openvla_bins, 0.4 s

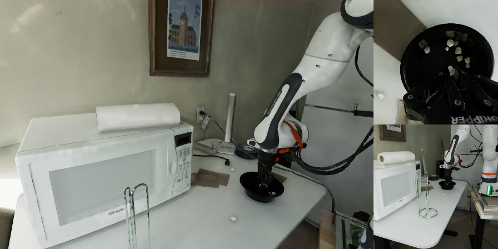R 333 268 796, -5 96 27, -9 27 -96, 18. Camera 520, 4 -96 -29

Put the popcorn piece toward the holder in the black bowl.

128 128 128 128 128 128 50
